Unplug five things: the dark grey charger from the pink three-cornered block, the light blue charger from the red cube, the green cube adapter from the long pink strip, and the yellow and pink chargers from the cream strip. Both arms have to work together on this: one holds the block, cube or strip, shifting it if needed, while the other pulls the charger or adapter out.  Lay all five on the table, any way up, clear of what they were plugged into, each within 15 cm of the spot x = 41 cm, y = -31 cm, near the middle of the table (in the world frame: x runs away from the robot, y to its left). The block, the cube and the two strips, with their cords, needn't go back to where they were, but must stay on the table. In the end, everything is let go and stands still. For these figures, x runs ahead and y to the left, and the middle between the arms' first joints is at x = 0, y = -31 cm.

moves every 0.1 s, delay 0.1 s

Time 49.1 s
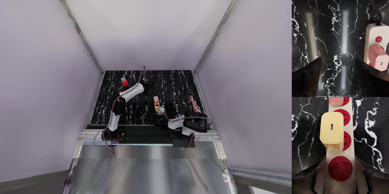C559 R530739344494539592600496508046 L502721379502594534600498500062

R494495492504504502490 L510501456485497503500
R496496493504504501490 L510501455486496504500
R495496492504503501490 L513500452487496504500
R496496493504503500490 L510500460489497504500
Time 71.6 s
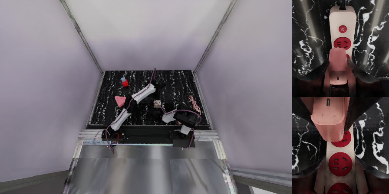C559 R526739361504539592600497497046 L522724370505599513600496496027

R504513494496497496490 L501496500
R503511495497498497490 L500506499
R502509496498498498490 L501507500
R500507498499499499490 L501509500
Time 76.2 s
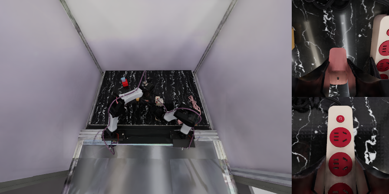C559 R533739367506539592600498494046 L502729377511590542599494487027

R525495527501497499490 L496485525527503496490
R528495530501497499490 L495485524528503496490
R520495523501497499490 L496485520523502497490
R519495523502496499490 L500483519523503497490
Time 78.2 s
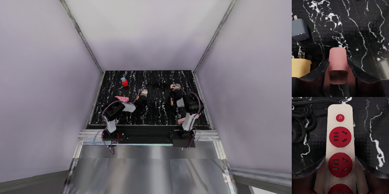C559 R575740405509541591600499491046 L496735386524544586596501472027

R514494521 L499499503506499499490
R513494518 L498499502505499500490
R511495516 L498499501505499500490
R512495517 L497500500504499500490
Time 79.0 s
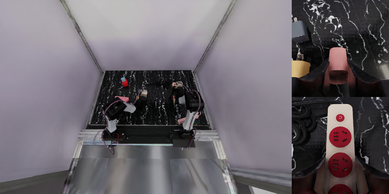C559 R581740412507541591600499492046 L496735387524540588596501473027

R511498514 L500498501
R510498512
R508498509
R507498507
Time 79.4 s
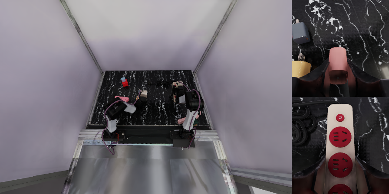C559 R583740414508541591600499492046 L496735388524538589596502473027

R506498507
R506497507
R506498506
R505498505
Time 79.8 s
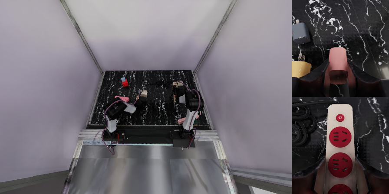C559 R583740414508541591600499492047 L496735388524538589596502473027

R504498504
R503498503
R503498503
R503498503502501500516 L500501499499501500523
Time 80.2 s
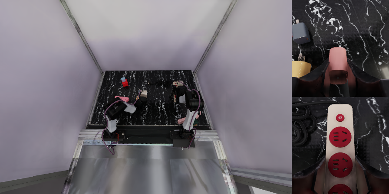C559 R583740415508541591600499491046 L496735388524538589596502473027

R503498503502501500516 L500501499499501500523
R503498503502501500515 L500501499499500500522
R501497503
R499497502
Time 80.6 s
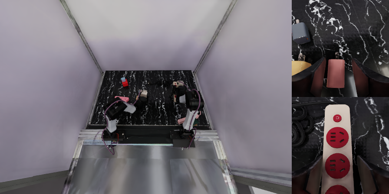C559 R585740415509540591600499491061 L496735388524538589596502473049

R499497502
R499497502
R498487498 L499491497
R498478495 L499482494
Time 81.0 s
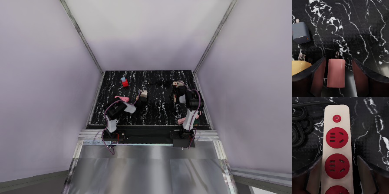C559 R585740415509540591600499490061 L496735387524538589596502473049

R498469484498495497500 L503470480500504500500
R497461475496490495500 L507459467502507498500
R496461471496486493500 L511462457502510497500
R496469471495483492500 L511473455502511498500
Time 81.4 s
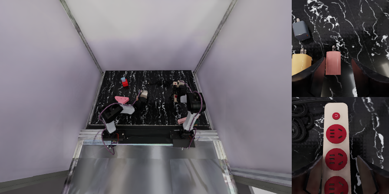C559 R585735411508544589600497492061 L497728381528539588595503468049

R494483470493482492500 L510486456500511500500
R492495475492484494500 L505495469500507501500
R490496473492483494500 L506494469500508500500
R490492473493481493500 L508491467501508499500
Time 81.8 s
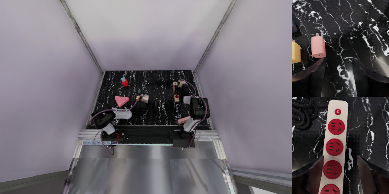C559 R586730405502550586599490504061 L501724367539538584590502457049

R491488472494480493500 L509490465501509499500
R491485468493478492500 L512487461502510498500
R490487464491475491500 L511488461502510498500
R489491471493479493500 L505492474501506499500
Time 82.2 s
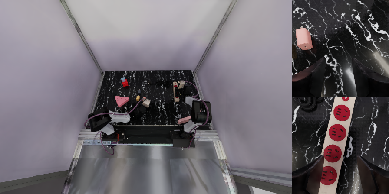C559 R586728398493559581597485519061 L505722355549538578584502446049

R489490471493477492500 L504492478501505499500
R490488471492476492500 L504492481501504499500
R491485468491473490500 L503494481501503499500
R491480468492472490500 L504493481501503498500
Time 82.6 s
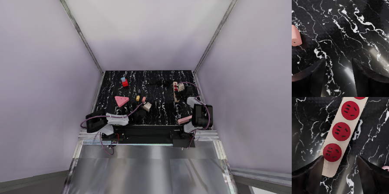C559 R585730388485570570591482538061 L508721347556538574579503439049

R490480467492470490500 L500494491
R490484464490470490500 L497495498
R491486462489470490500 L496495502501497498500
R491487461489471491500 L497494503501497498500
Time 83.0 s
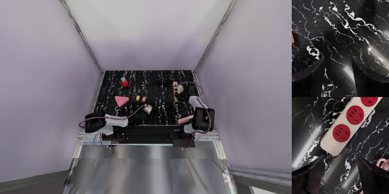C559 R585727379479580556577479560061 L509721342559538571576503435049

R491486460489471491500 L497494503501497498500
R492486460489471492500 L497494503501497498500
R492486461489471492500 L498495502501498498500
R494486460489471491500 L498496502
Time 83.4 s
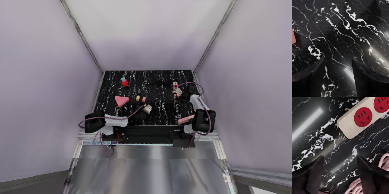C559 R585726368476589538559482579061 L509720343558537572577503436049

R494487459489472490500 L499499501
R494487459488472489500
R494487459488472489500
R496488459488472489500
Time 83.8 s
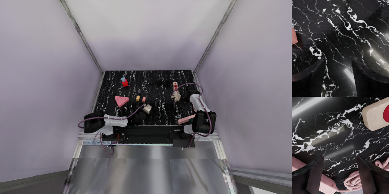C559 R584725358478595519537490592061 L508720343558536573578503437049

R498489459488472489500
R498489458487472489500
R499490458487473489500
R499491457486473489500
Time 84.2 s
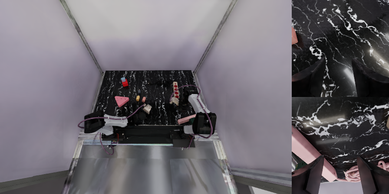C559 R583724348486599503513499599061 L508720343558536573578503437049

R500493458487475490500
R501495458487477490500
R501498464489483493500
R501501465488485494500
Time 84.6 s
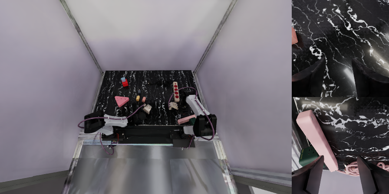C559 R583722340497600491492509599061 L508720343558536573578503437049

R502502468489487495500
R501502470490487495500
R501502472491489496500
R500502474492490496500
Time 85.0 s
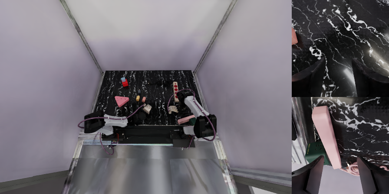C559 R583722335504599484482517597061 L508720343558536573578502437049

R501503475492491497500
R500502478493492498500
R501503479494493499500
R500505480494494499500
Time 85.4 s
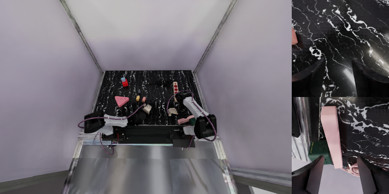C559 R583723332508598480477521595061 L508720343558536573578502437049

R500505480494494499500
R500504483495495499500
R500502486496496500500
R500501487497497500500
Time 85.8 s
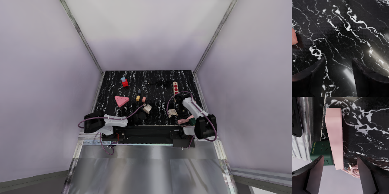C559 R583724331510597479475523594061 L508720343558536573578502437049

R499501487497497501500
R499501487497497501500
R499501489497497501500
R500500492497498500500
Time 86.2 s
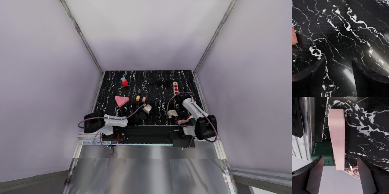C559 R583725329511597478473524593061 L508720343558536573578502437049

R500500494
R500500496
R499500498
hold
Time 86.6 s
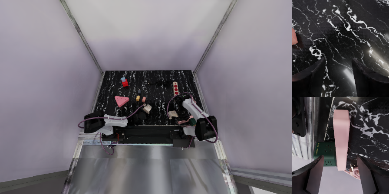C559 R583725328511597477472526592061 L508720343558536573578502437049

hold
hold
hold
R505507501 L500500500500500500538
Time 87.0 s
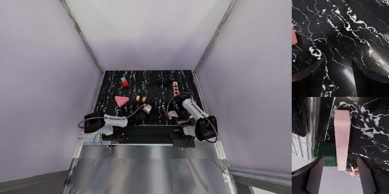C559 R583725327511596476471526592061 L508720343558536573578502437049

R511515501500502501500 L500500500500500500538
R513524499 L500500500500500500527
R511528501
R507526505503499500500
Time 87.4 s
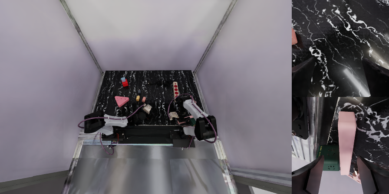C559 R585729325510596473473529592061 L508720343558536573578502437087

R504518509504498500500
R504515510505498500500
R504513509505499500500
R505514506504500499500
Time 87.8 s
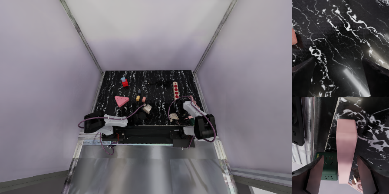C559 R586734324510596473471528591061 L508720343558536573578502437087

R505512505503500499500
R504510506503500499500
R504510506503500499500
R504510505503500499500
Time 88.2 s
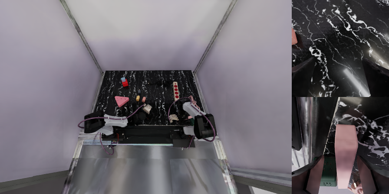C559 R586738324509596474471528591061 L508720343558536573578502437087

R504510505503500499500
R504507505503500499500
R504505506503500498500
R504503506503501498500
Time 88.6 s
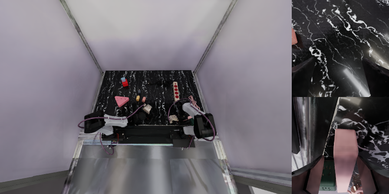C559 R586740323509596474470528591061 L508720343558536573578502437087

R504502506503501498500
R504502505
R504502505
R504501504
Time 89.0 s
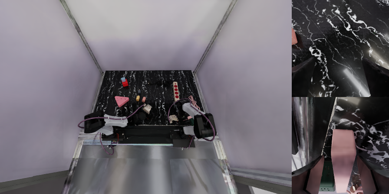C559 R586740324509596475470526592061 L508720343558536573578502437087

R503501503
R502500502
hold
hold
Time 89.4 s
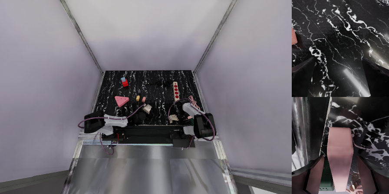C559 R587741325510597477471525592061 L508720343558536573578502437087

hold
hold
R500500499499500501460
R500500499499500501460
R500500499499500500460
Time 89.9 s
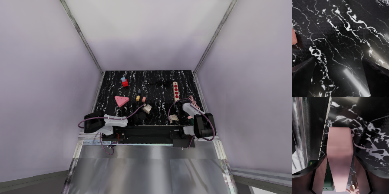C559 R587741325510597477472525592038 L508720343558536573578502437087

R499499500500499500473
R499499500500499500474
R500499500500500500474
R498491501
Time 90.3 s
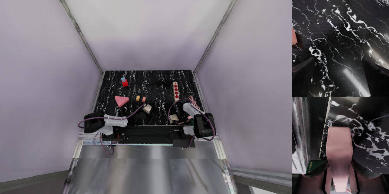C559 R587741325510597477472526593027 L508720343558536573578502437087

R496482503500502500490
R485478512502509500490
R475475522505516499490
R476480520505515499490
R473486524506519499490
